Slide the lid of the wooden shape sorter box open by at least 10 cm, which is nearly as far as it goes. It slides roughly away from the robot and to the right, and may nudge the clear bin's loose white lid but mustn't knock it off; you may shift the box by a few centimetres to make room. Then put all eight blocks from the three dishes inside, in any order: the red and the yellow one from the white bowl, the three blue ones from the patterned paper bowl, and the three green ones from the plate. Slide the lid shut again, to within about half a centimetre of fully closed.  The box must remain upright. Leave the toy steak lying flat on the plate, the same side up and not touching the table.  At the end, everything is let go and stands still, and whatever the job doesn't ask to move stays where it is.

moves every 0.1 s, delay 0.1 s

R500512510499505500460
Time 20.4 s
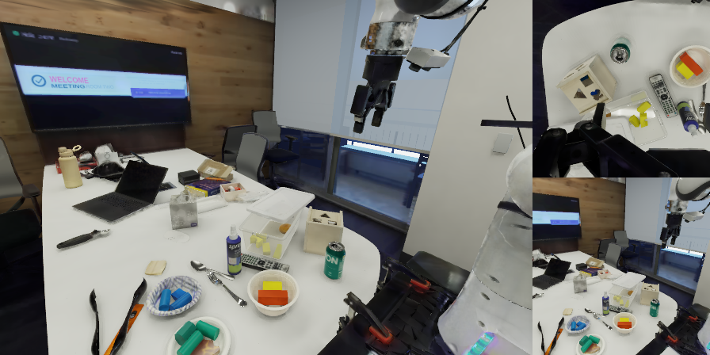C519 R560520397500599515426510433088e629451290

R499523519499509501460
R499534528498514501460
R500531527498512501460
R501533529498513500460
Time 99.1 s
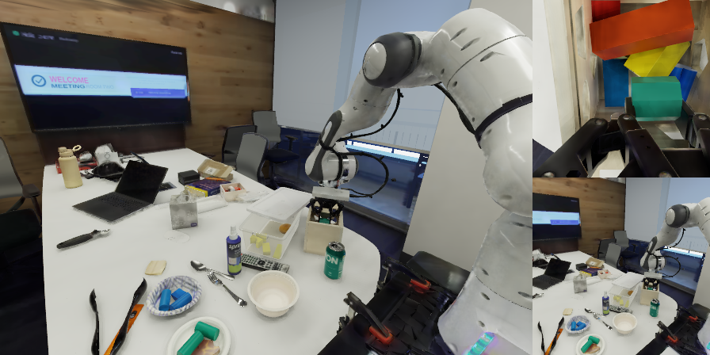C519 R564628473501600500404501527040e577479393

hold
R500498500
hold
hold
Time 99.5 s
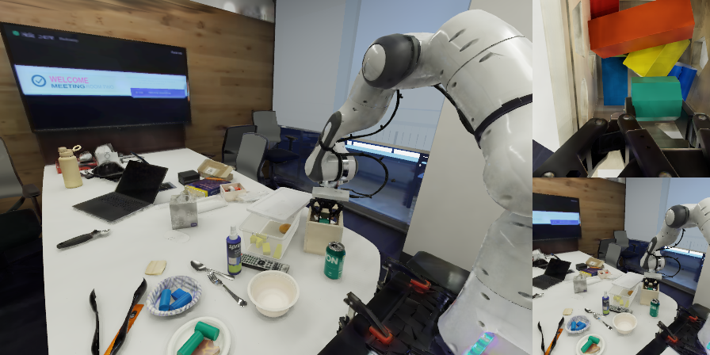C519 R564628474500600500404500527040e577479393

R500499498
R500499498
R500499498
R500499498
R500499498
R500499498500500500514
R500499498500500500507
R500499498500500500507
R500499498
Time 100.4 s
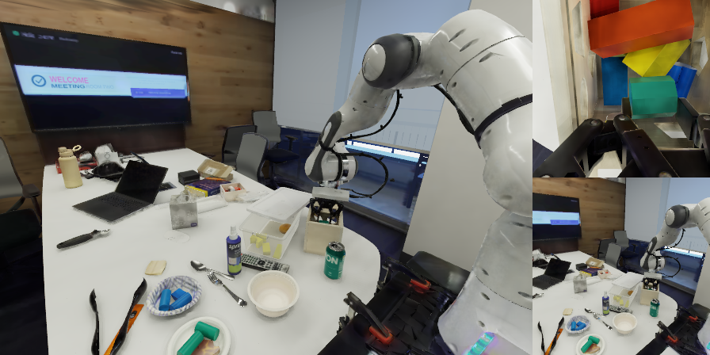C519 R564628474500600500404500527047e577479393

R500499498
R500499498
R500499498
hold
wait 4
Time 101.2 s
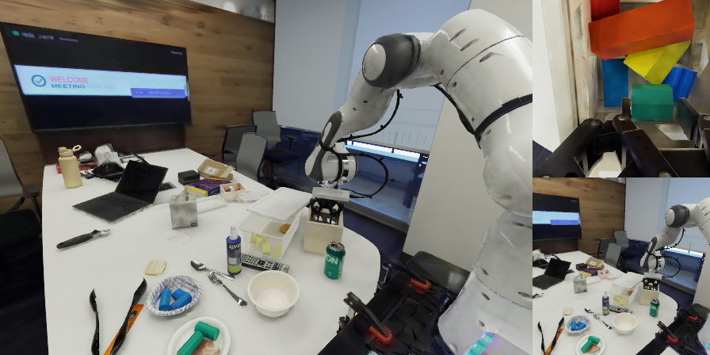C519 R564628473500600500404501527047e577479393

R500486501
R500473501
R499453499
R499439495
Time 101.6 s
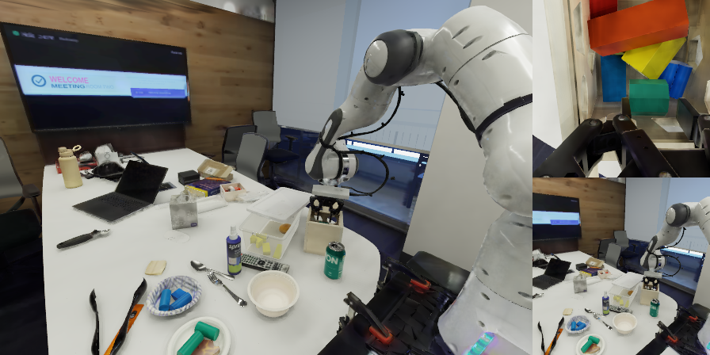C519 R563620475499600502404499527047e578473390

R491431481498501499500
R484430470497502498500
R478445460497503498500
R475461456498504497500
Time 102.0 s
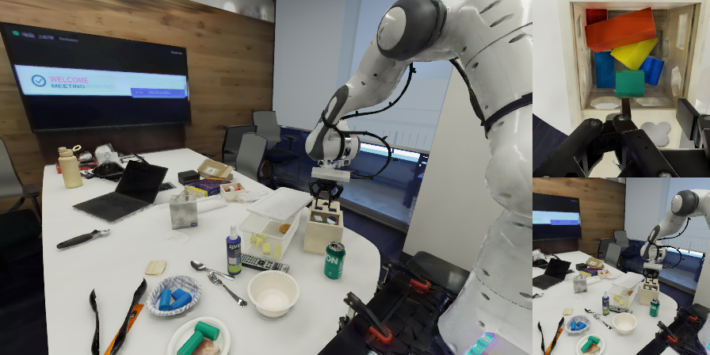C519 R558603471497600501404497527047e579464382

R477475455498504497500
R486486465498504496500
R487490468499504496500
R486492470500504496500
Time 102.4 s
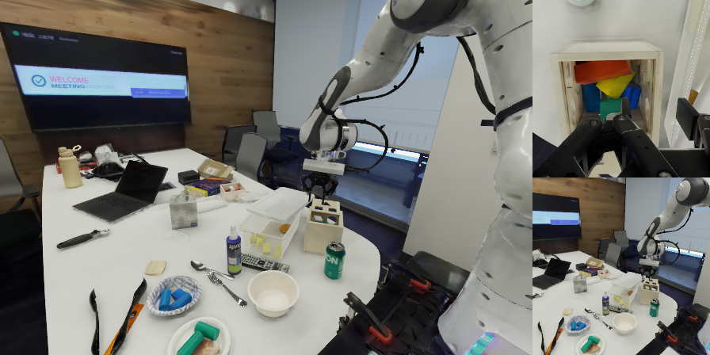C519 R548597457497600499404497529047e577456372

R481492468500504496500
R484493475501503496500
R482494475502503496500
R481495474502503496500
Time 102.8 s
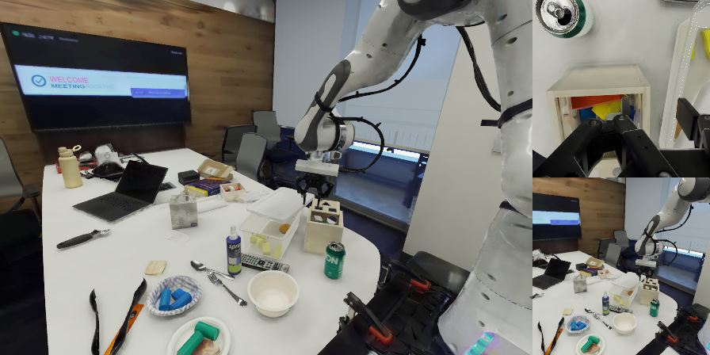C519 R541596449497600498405498531047e576453368

R478496471502504497500
R482497477502503497500
R481498476502503497500
R479499475502504497500
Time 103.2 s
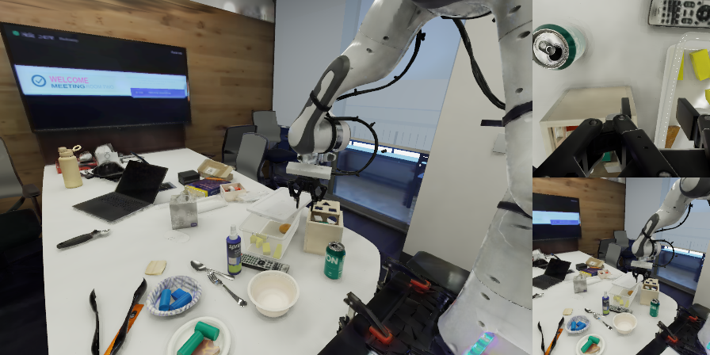C519 R534595439498600498405499532047e574451364

R475500472502504497500
R479499477502503498500
R477500476502503498500
R476501475502503498500
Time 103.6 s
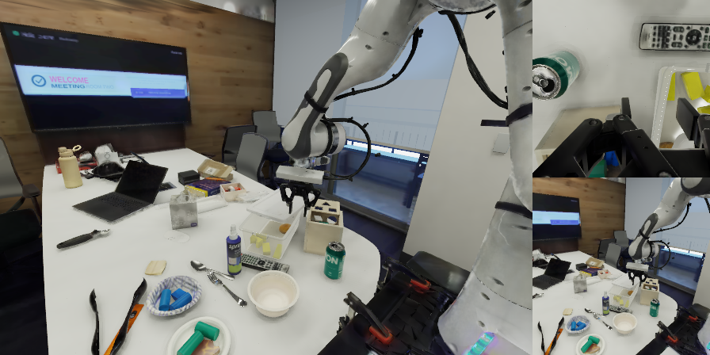C519 R526596430499600498406499534047e572450360

R473502472502504498500
R477502478502503498500
R476503477502503498500
R475504476502503498500
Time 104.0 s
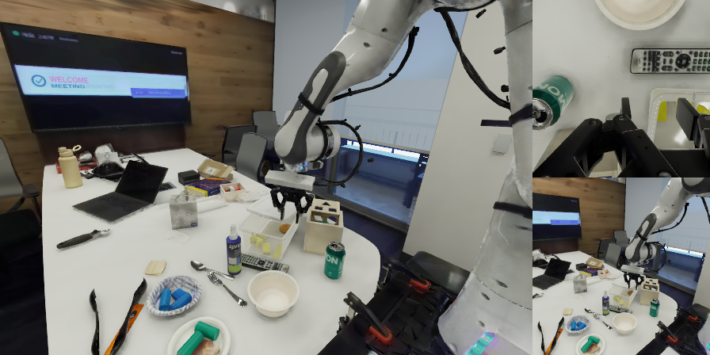C519 R518597421499600498407500535047e570450357

R472505473502504498500
R476504479502503499500
R475506478502503499500
R474507477502503499500
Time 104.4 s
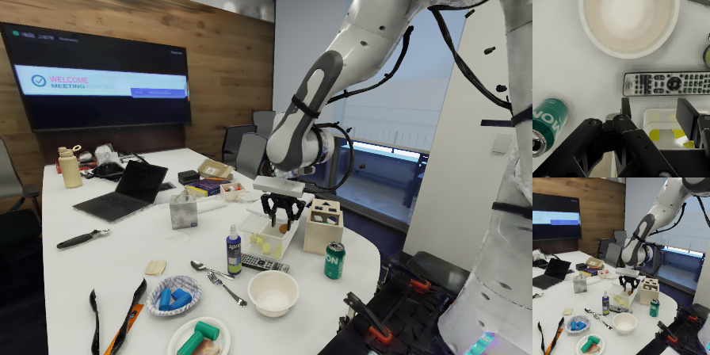C519 R511599412499600498407500537047e567450354

R471510474502504498500
R475509479502504498500
R473512478502503498500
R471514478502503498500
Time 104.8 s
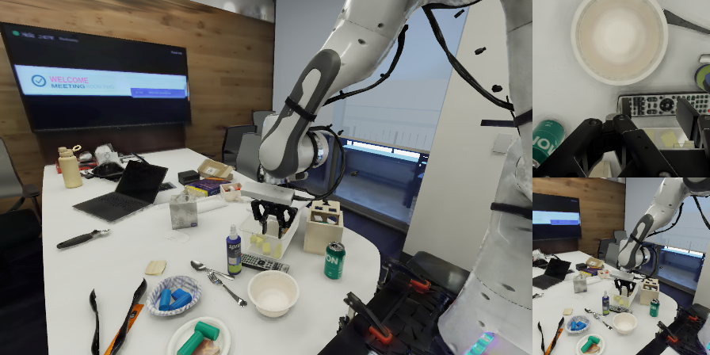C519 R504600403499600498408500539047e565450352

R468516476503504498500
R472515482503503498500
R470516481502503498500
R468517480502503499500
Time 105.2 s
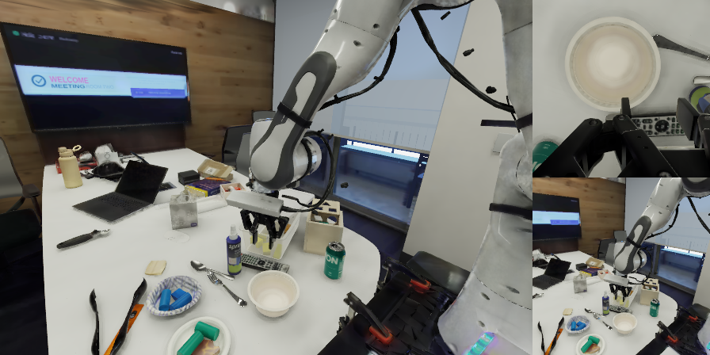C519 R497602393499600498408500540047e561451349

R463518478502504499500
R467516484502503499500
R466518482502503499500
R464519481502504499500
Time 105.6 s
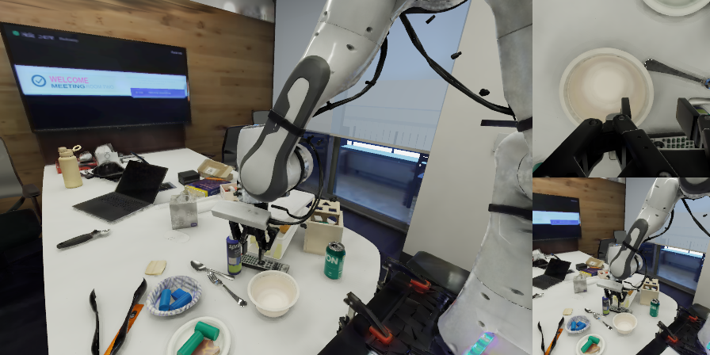C519 R490605385499600498409500541047e556453347

R461521477502504499500
R466519482502503499500
R464520481502503499500
R463521480502504499500
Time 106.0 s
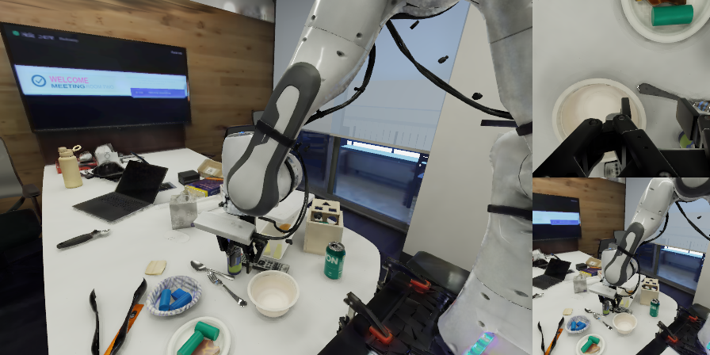C519 R482608376499600498410500543047e551456344

R460523477502504499500
R465521481502504499500
R465523480502504499500
R464525479502504499500
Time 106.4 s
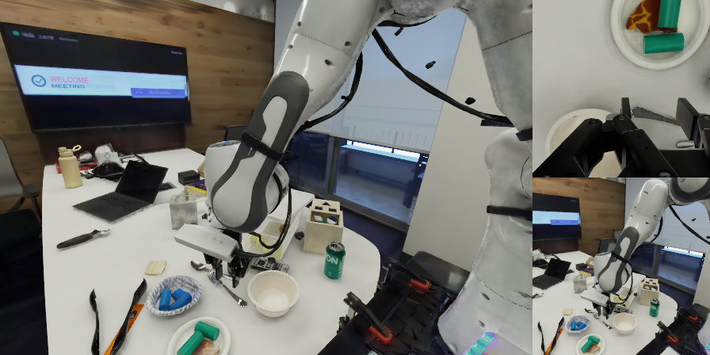C519 R474613367499600499411500545047e545460341

R461527477501504499500
R466525482501503499500
R465528480501504499500
R465530479501504499500
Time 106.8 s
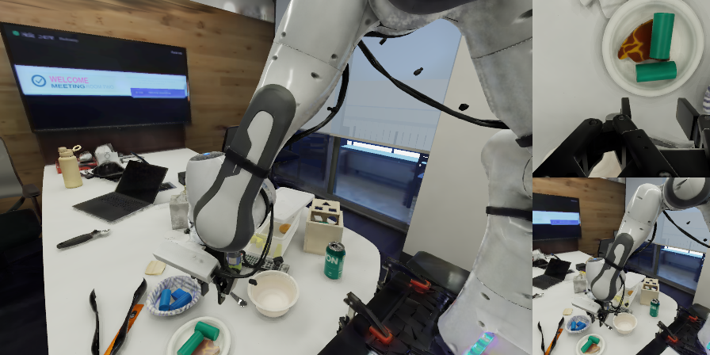C519 R467617359499600499411500546047e540465338

R464532477501504499500
R467529480501504499500
R473532487501504499500
R479533494501504499500
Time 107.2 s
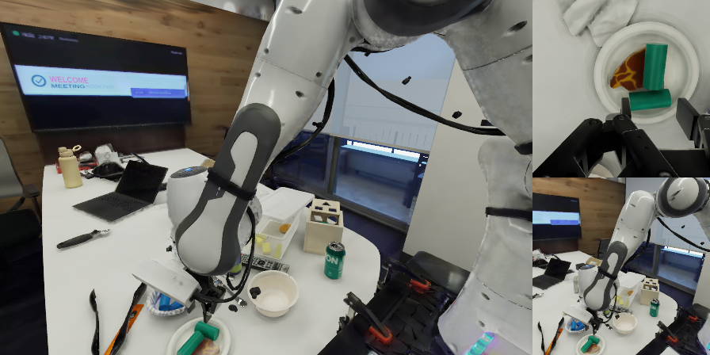C519 R461623353499600499412500547047e535470336

R484533499501503499500
R485531501501503499500
R486528500501503500500
R486524500501503500500
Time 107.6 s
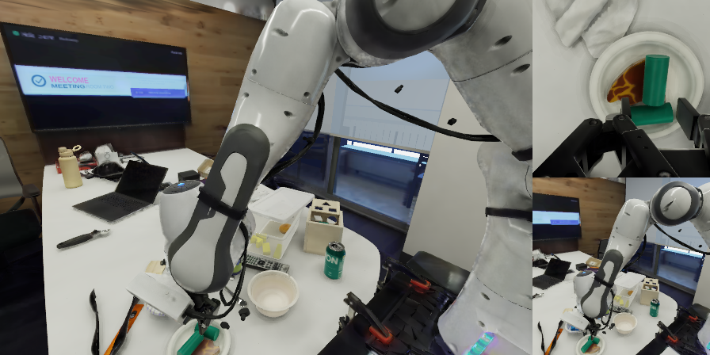C519 R459629352500600499412501547047e532475336

R486522499501503500500
R487520499501503500500
R487520499501503500500
R488520499501503500500
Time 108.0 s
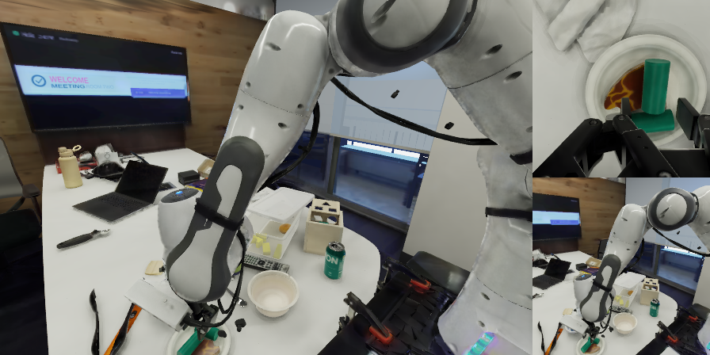C519 R459632352500600499412501548047e530478336

R488518499501503500500
R489515500
R490512500
R490511501
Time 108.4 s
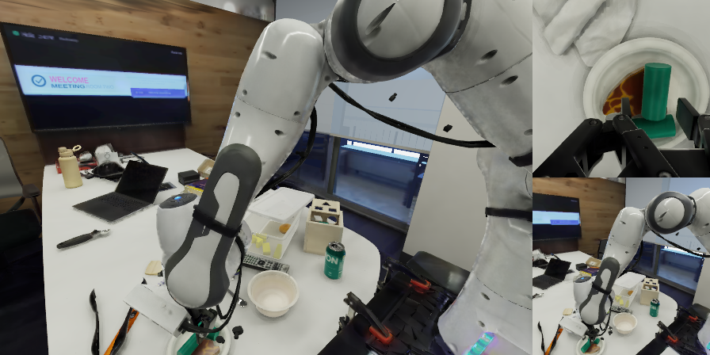C519 R458634351501600499412501548047e529480335

R490510501
R491510501
R492509501
R495508501
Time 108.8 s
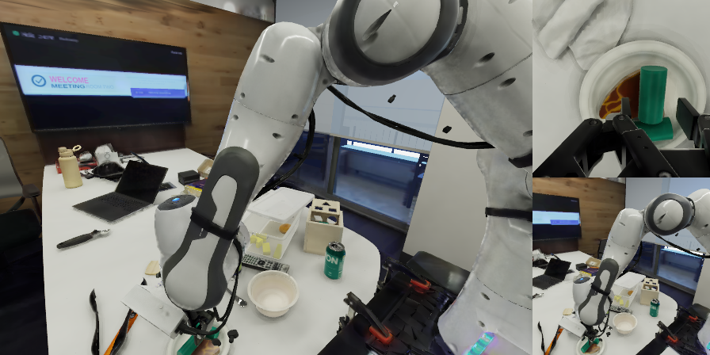C519 R456636351500600499413500549047e528482335

R497504502
R499501502
R501498503
R502497502
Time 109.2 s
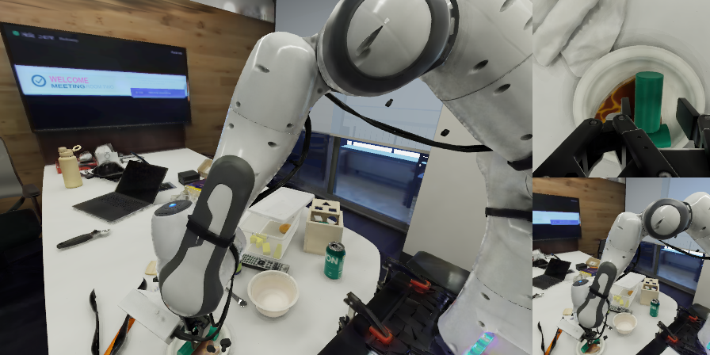C519 R455637351500600500413500550047e527484335

R503497501
R503497500
R503497499
R503497499
R503498499
R503498499
R503498500
R502501501500500499492
R502505502500500500492
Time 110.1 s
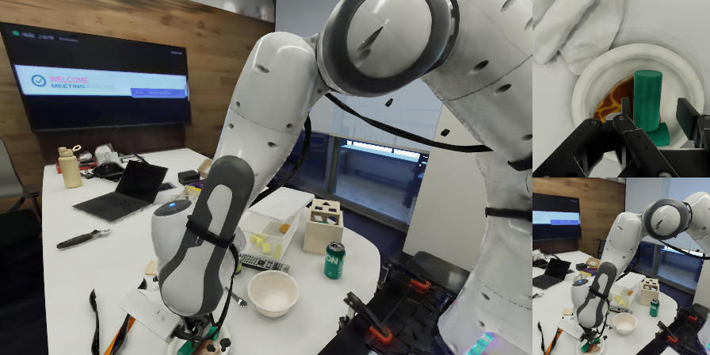C519 R455637352500600500413500550045e527484335

R501509501500500500494
R501513501
R501516501
R500515501
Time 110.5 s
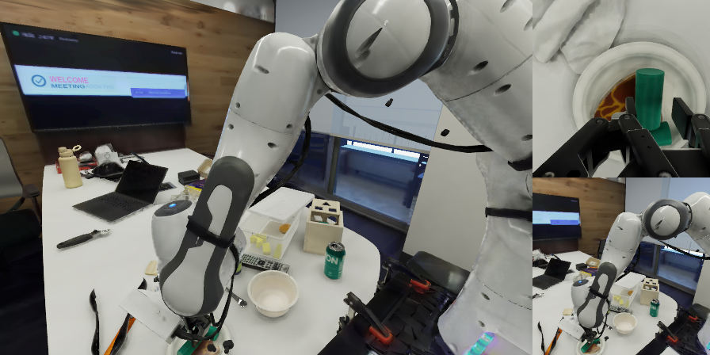C519 R456639352501600500413501550039e527484335

R498516501
R496516501
R495517501
R494517501
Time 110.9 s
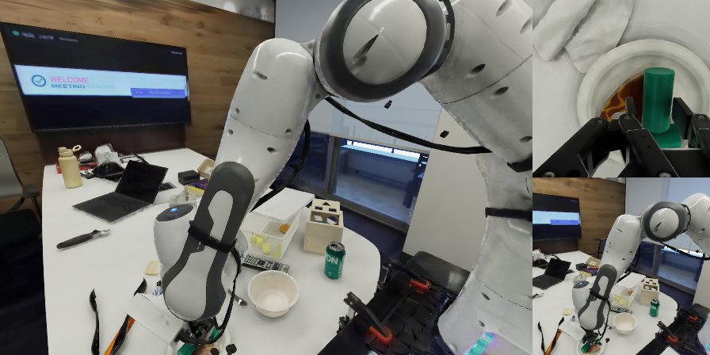C519 R458640352503600500413502550039e526485335

R492515501
R492513501
R491511501
R491510501
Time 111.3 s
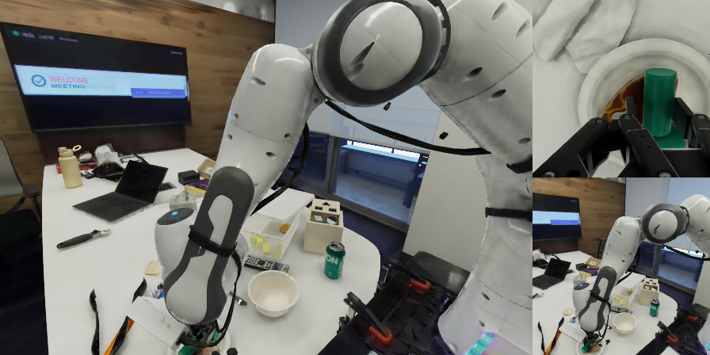C519 R458642352503600500413503550039e526486335

R491509501
R491509501
R493509501
R495507500
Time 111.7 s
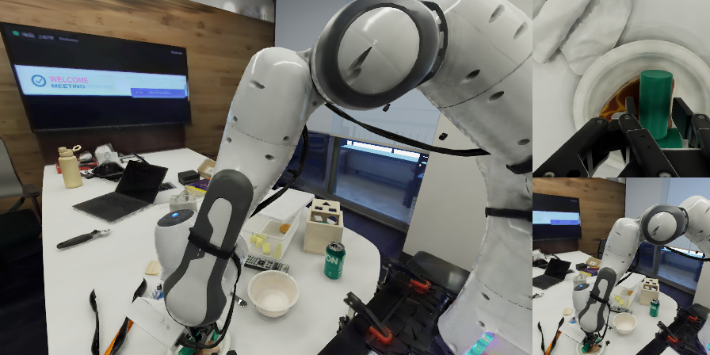C519 R457643352501600500413501550039e525488335

R496504500
R498501499
R499498499
R500497499
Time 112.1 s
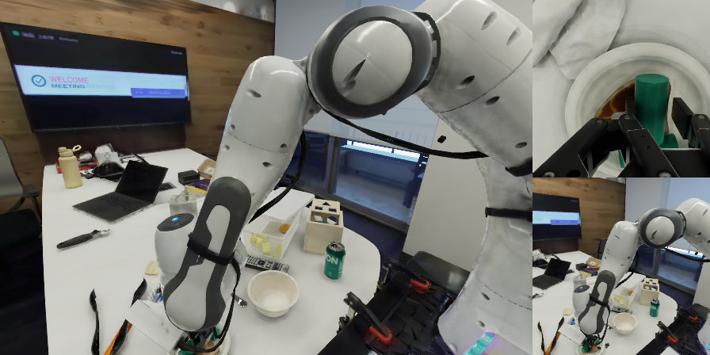C519 R456645352500600501413500550039e525489335

R501498499
R502498499
R502498499
R502498500
R502498500
R502498500
R502498500
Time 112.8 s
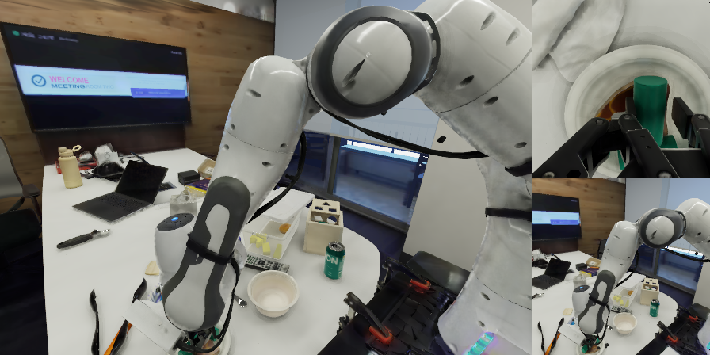C519 R456645352500600500414500550039e525490335

R502498500
R502498499
R502498499500499500461
R502498499500500500461
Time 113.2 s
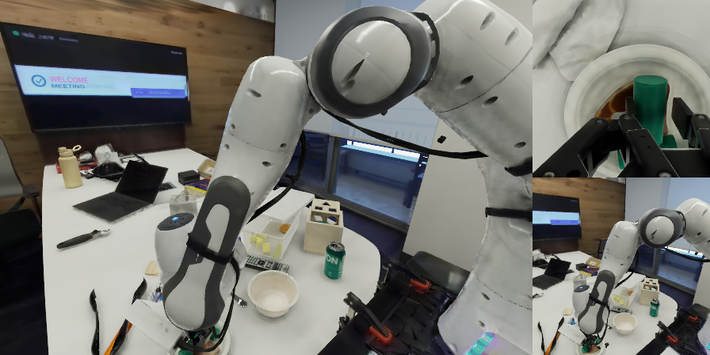C519 R456645352500600500413500550036e525489336

R502498500500500500464
R502498500500500500472
R502499500500500500472
R501499500500500500472
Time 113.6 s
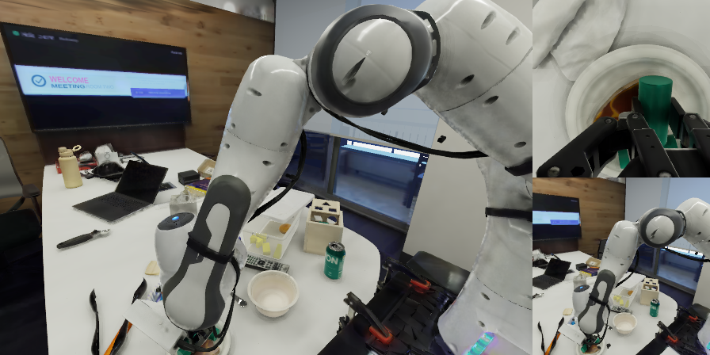C519 R456644352500600500413500550028e525489336

hold
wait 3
R500488500
R500476500
R509461510
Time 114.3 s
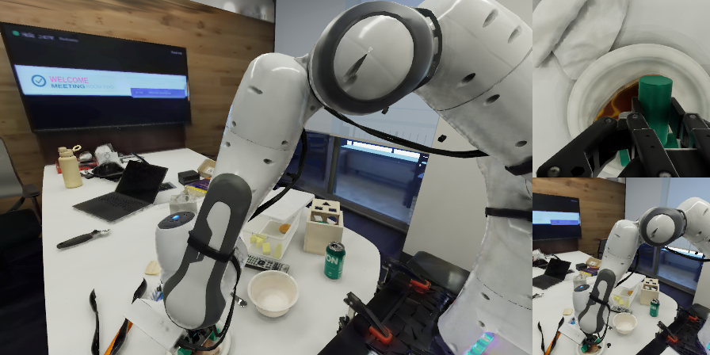C519 R456643352500600500413500550028e526486336

R520450520
R531454530
R538462535
R541471536500500497490
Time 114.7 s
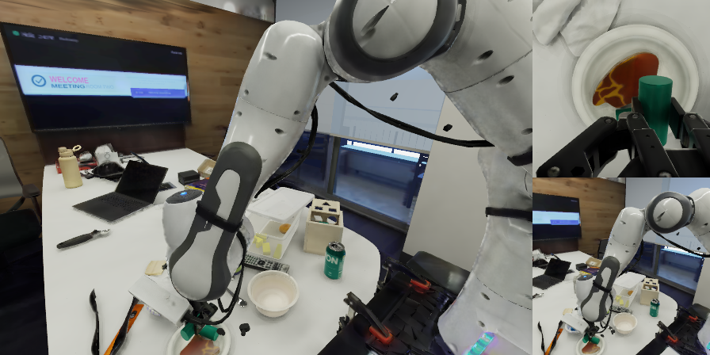C519 R460630359498600500413498550028e531478338

R533482526
R531485525
R530486526
R532485530
